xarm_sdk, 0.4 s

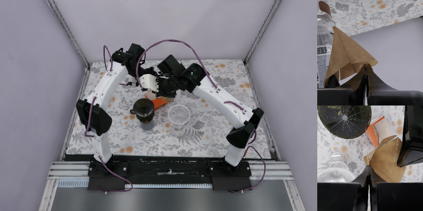R 278 18 297, 26 54 -80, 95 1 31, 0. L 351 28 280, 8 -57 -82, 96 -19 22, 0. Camera -162 6 947, 50 4 -86, 1 -100 -4
right.set_servo_cartesian([277.7, 18.3, 297.5, 158.7, -31.0, 101.7])
right.set_gripper_position(0)
left.set_servo_cartesian([350.6, 28.4, 279.5, 165.0, 32.1, 70.7])
left.set_gripper_position(0)

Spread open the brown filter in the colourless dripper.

right.set_servo_cartesian([277.5, 17.3, 299.3, 158.1, -31.0, 101.2])
left.set_servo_cartesian([336.8, 75.2, 314.0, 164.0, 32.4, 70.7])
